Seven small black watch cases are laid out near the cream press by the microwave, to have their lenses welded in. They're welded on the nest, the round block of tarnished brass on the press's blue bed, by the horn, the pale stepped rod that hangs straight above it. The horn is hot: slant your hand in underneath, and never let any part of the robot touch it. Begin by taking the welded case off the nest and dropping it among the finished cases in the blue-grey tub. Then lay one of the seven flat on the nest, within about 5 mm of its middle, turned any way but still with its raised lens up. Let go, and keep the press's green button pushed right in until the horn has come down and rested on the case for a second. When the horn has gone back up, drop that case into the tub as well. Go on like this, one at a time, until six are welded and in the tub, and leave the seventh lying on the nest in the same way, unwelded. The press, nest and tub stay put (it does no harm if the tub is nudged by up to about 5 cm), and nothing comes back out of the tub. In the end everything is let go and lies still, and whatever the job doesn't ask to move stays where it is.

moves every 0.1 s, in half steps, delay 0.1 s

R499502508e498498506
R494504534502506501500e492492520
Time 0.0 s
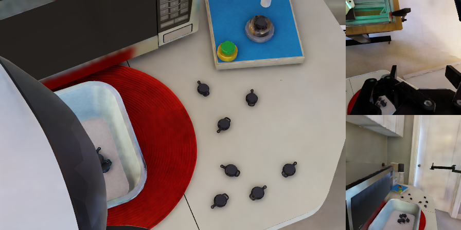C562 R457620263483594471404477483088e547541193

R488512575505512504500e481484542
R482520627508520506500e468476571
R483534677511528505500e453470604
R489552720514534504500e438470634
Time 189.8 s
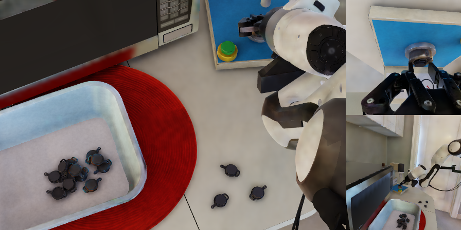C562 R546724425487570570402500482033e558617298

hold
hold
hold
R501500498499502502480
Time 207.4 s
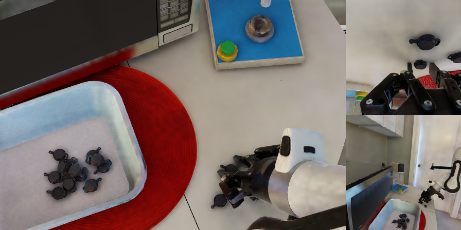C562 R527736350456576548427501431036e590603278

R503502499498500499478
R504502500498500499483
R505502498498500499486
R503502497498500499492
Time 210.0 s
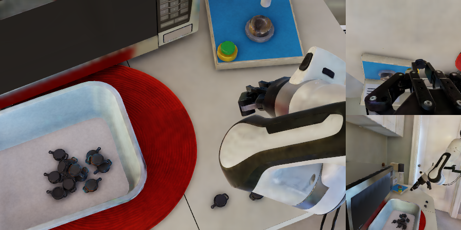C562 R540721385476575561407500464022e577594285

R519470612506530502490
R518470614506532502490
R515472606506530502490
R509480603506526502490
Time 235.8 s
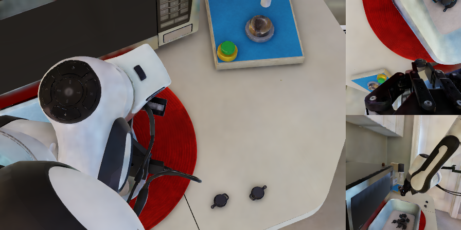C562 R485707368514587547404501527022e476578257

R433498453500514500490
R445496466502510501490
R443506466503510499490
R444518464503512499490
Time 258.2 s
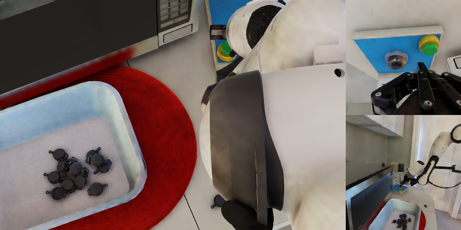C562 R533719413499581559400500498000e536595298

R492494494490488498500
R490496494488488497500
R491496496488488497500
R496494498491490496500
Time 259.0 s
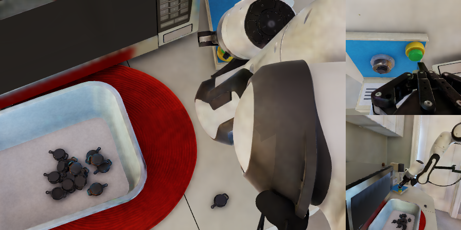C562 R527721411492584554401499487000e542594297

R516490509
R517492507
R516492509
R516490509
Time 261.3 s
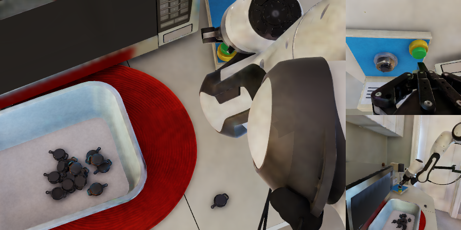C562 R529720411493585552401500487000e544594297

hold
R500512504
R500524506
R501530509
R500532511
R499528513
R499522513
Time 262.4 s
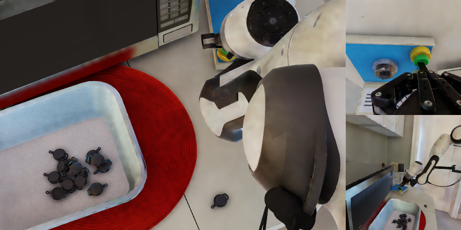C562 R529725412494585552401501487000e544598298

R499536497
R500544489
R501550483
R501556477
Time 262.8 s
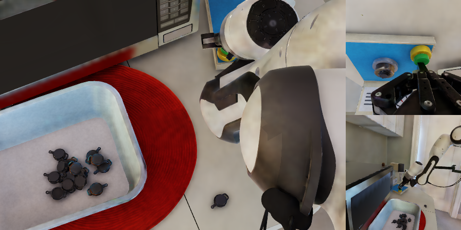C562 R529725412493584553401501486000e543599298

R502562475
R501566470
R501572470494502500500
R502576468494502500500
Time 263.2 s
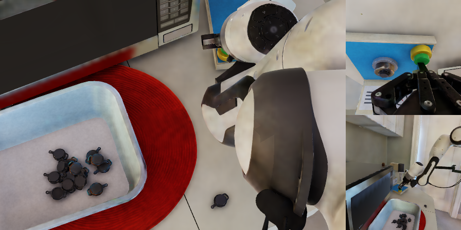C562 R529725412493583555401501486000e542599298

R503580467491502501500
R504586465491502501500
R505590463491502501500
R503594460491502501500
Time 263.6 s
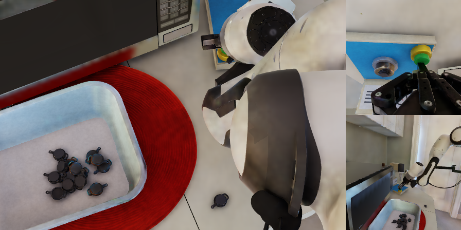C562 R529725412493583556401501486000e541599298

R504600458491502501500
R505604457489502500500
R505610457487502499500
R506614455487502499500
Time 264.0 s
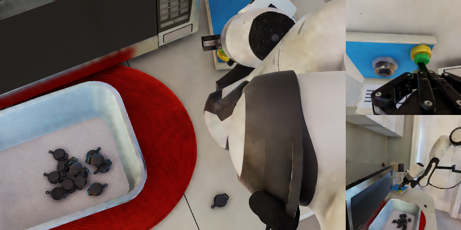C562 R529725412492581558401501486000e541600299

R505618452486502498500
R505622450486502498500
R505622450485504500500
R505622450483504499500
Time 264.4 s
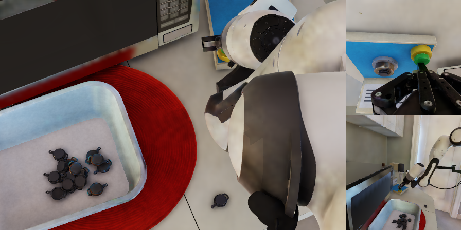C562 R529725412492581558401501485000e541600299

R505622450483504499500
R505620450484502498500
R505618450484502498500
R505616450484502498500
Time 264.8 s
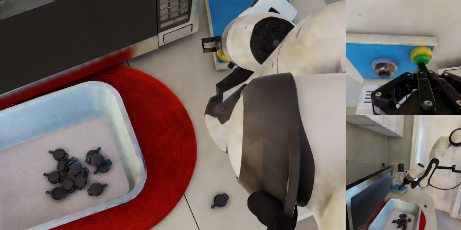C562 R529726412492581559401500486000e541601299

R505612450484502498500
R505608450484502498500
R505608450484502498500
R505608450484502498500
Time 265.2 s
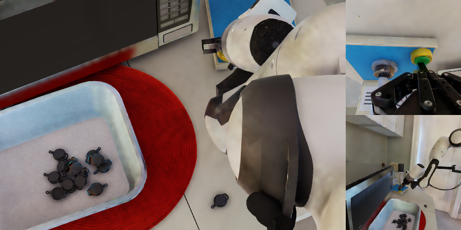C562 R529726412492581559401500486000e541602299

R505608450484502498500
R505608450484502498500
R505608450484502498500
R505608450484502498500
R505608450484502498500
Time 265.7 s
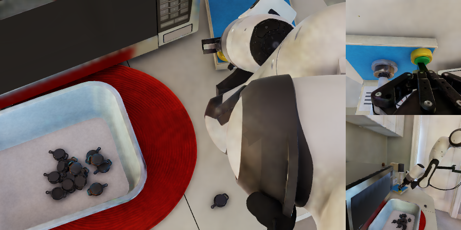C562 R529726412492581559401500486000e541602299

R505608450484502498500
R505608450484502498500
R505608450484502498500
R505608450484502498500
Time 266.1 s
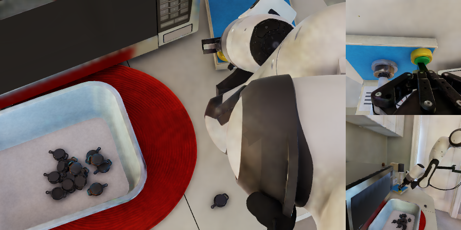C562 R529726412492581559401500486000e541602299

R505608450484502498500
R505608450484502498500
R505608450484502498500
R505608450484502498500
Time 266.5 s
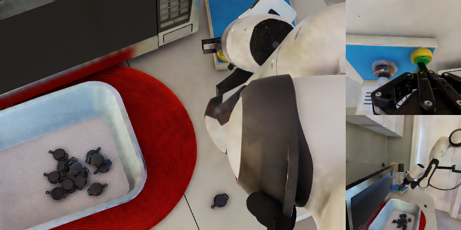C562 R529726412492581559401500486000e541602299

R505608450484502498500
R505592457484502498500
R505576463484502498500
R503548473484502498500
R500518485484502498500
R500494489484502498500
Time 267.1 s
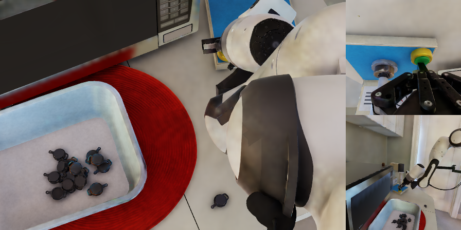C562 R529726413492581558401501486000e541601299

R499472493486502498500
R513460490492504499533
R529452488500506500533
R553458483508510501530
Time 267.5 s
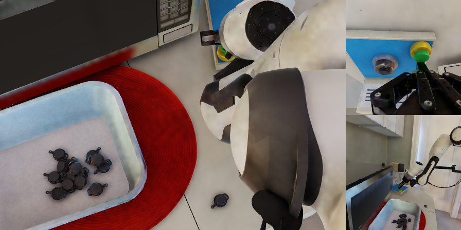C562 R529723414494583556401501488007e541599298

R567466478514514504521
R566476476516514504512
R547484476512512503500
R534486480512510503500
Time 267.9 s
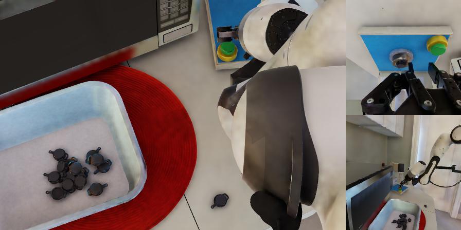C562 R539719413497579561400501493033e541596298

R525486487512508503500
R522488489512508503500
R523492492510508502500
R523494492510508502500
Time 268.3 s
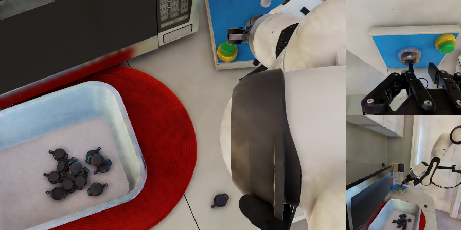C562 R543717413499575566400501497033e539596298

R516498494507506503500
R512500498507504503500
R509502504508504501500
R508500508508502501500
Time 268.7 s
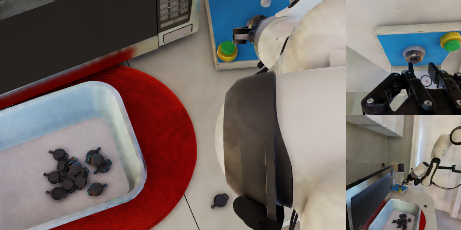C562 R545717413500573568400501499033e538597298

R505502509508502501500
R503502508506502500500
R503502508
R501502507
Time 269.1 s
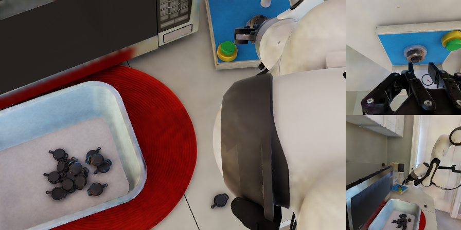C562 R546717413500572569400500500033e538598298

R501500507
R502500505
R503502503
R503502503
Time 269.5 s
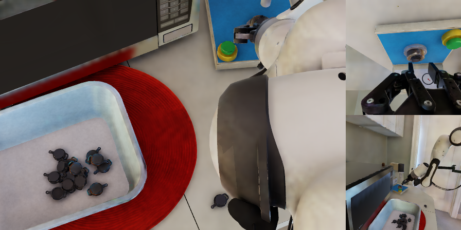C562 R546716413500571570400500501033e537598298

hold
hold
hold
hold
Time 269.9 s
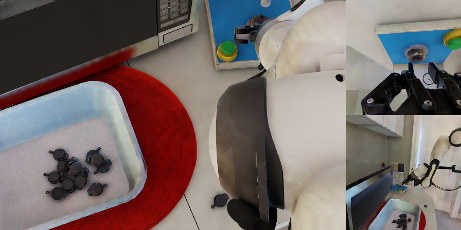C562 R546717414501571571400500501033e537599299

hold
hold
hold
R499508513
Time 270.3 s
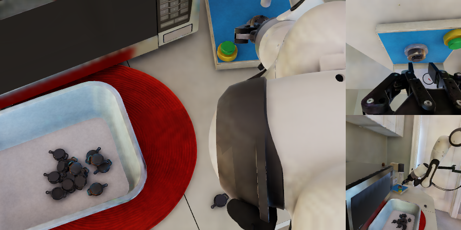C562 R546717414501571571400501500033e537600299

R500516526
R501522539
R501530544
R504530543
R505528539
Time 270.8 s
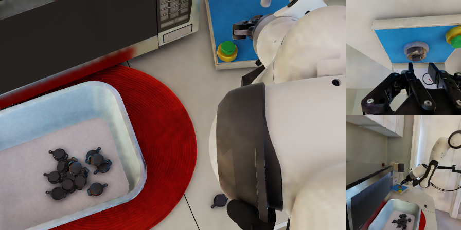C562 R546718418501570572400501500033e538603299

R506524533
R506522528
R504518521
R504518517
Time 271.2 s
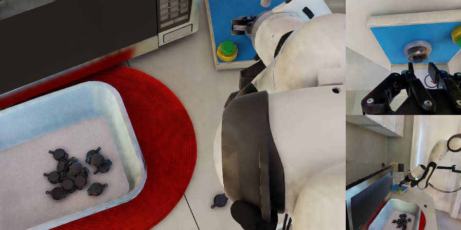C562 R546721422501569572400501501033e539608300

R505518515
R505520513
R506522511
R505518509
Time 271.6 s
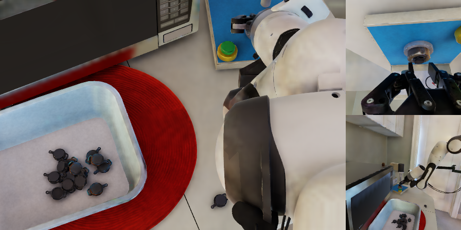C562 R546722424501569572400500501033e539611300

R504514506
R505510504
R503508503
R504504502
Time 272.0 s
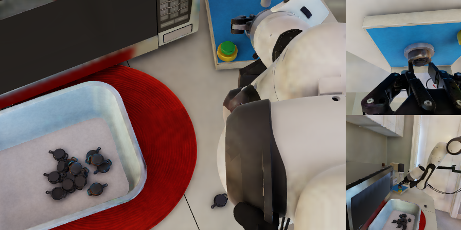C562 R546724425501570572400500501033e540612300

R504502502
hold
hold
R497502497
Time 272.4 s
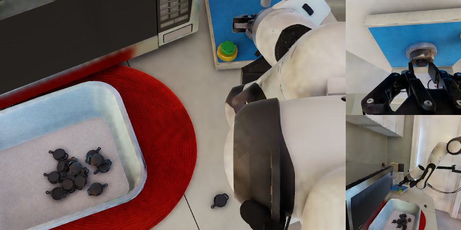C562 R547724425501571571400501500033e541612300

R497502497
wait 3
R498498499500500500480
R498498499500500500480
R498498499500500500483
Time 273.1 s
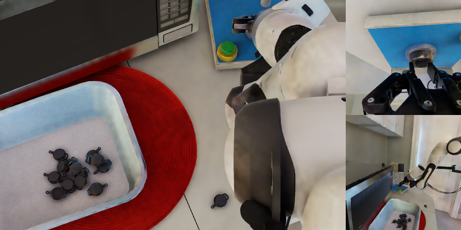C562 R547724425501571571400501500026e541613300

R498498499500500500492
R498498499500500500492
R498498499500500500492
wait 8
R501488487
R497476475497502501490
R483460456488504502490
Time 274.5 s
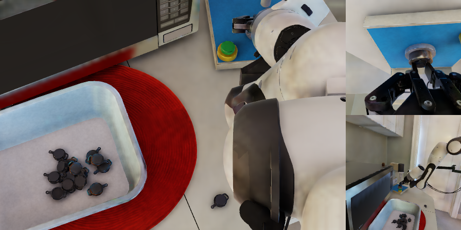C562 R546724425501571571400501500021e541612300

R469448439481508503490
R451444425476508501490
R440448415471508501490
R438452409471508501490
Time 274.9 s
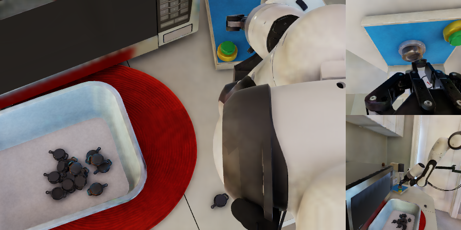C562 R542719421501574567400501501021e538603299

R437464407478506502490
R436472409482502501490
R434480410485498500490
R450488427489500500490
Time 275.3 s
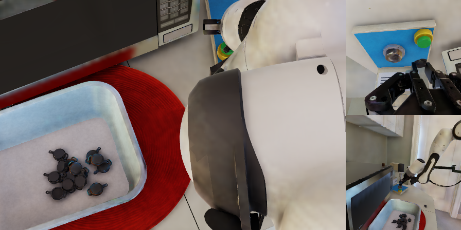C562 R531714411501580560400500500021e531590296

R448486431491498501490
R443484433491498501490
R433480431493496501490
R445480445
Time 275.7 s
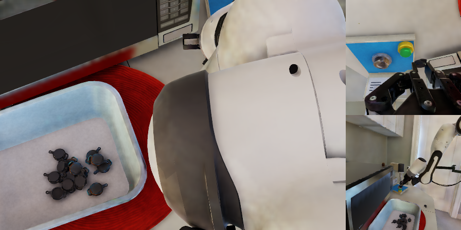C562 R521713402499583556400501497021e525584293

R441478443496496500490
R439478442496496500490
R433478438496494500490
R446480447
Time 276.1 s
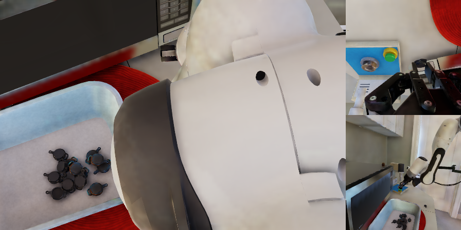C562 R512712395497584554400501493021e519580289

R442480446497496503490
R441478443497496503490
R432478439497494501490
R445478449
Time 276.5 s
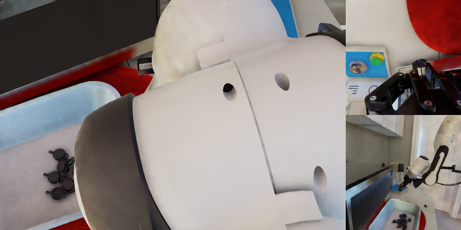C562 R502710388495585552401501489021e514576286

R442480448499496502490
R438480446497494501490
R431482441497494503490
R446482454
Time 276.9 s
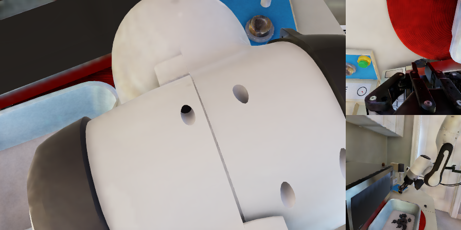C562 R492709381493586550401501484021e509573282

R442484452497496501490
R441486450497494501490
R432488444497494501490
R444488453
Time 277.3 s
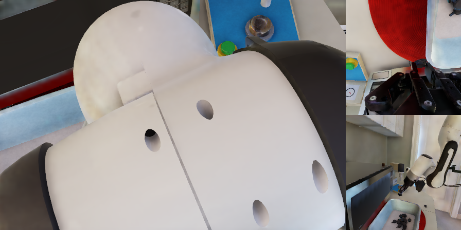C562 R482708374491587549402501480021e504571278

R444496453497496501490
R440504451498494499490
R435512447496492498490
R449510457
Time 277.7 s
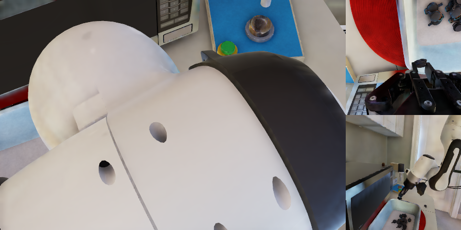C562 R473709367489588547403501476021e499570274

R453530463497494501490
R462546471498494499490
R465558475
R468554483501496503490
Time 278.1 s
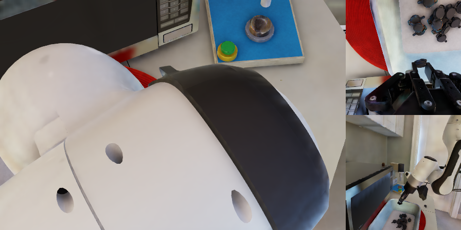C562 R466712360488589544404501471021e495571272

R466552493
R470548500505496504490
R473544508505498504490
R472540510505498504490
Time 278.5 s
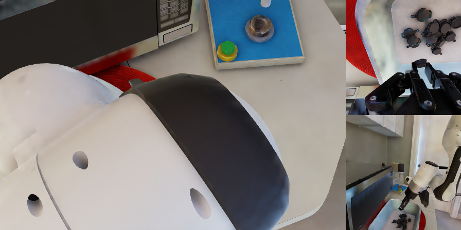C562 R463719356487589543405501469021e492575272

R474534511
R476526512
R476524512
R476524512503500503490
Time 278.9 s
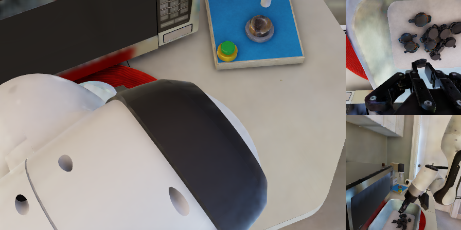C562 R462723355487589543405502468021e490578273

R476524510503498503490
R476526510504498506490
R478522511504500506516
R482516512504500506516
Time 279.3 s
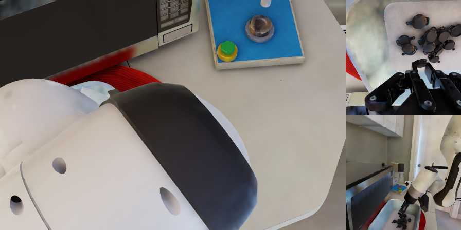C562 R461725354486589543406502467021e489580274

R484512513503500503516
R484508513503500503514
R486508514503502503505
R486508512
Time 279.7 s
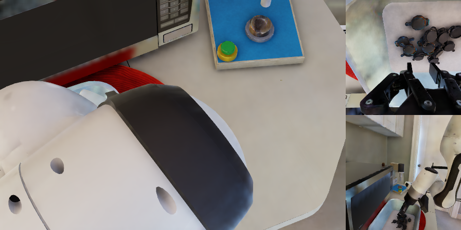C562 R460726355486589543406502466037e488581274

R487508510
R491508507
R496504505
hold
